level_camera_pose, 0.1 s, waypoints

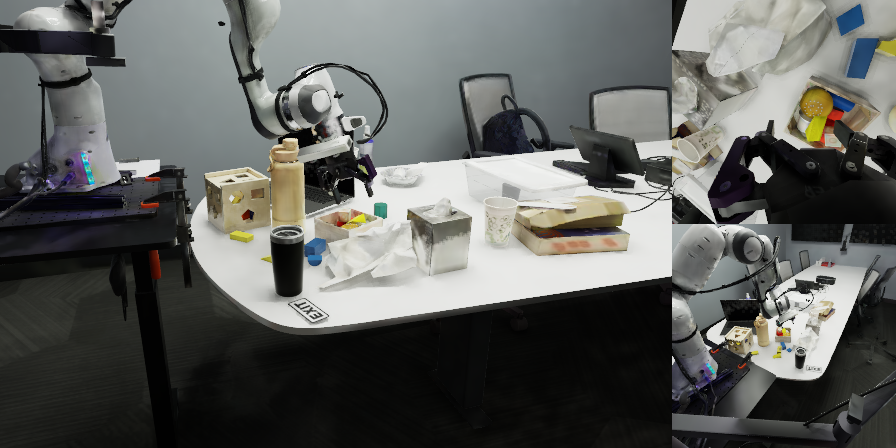R 48 434 1323, 33 94 -5, -87 32 38, 88. Camera 559, 0 35 94, 100 0 0
R512608581533594495413532538088

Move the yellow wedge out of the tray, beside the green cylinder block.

R508609583534594500413531539088
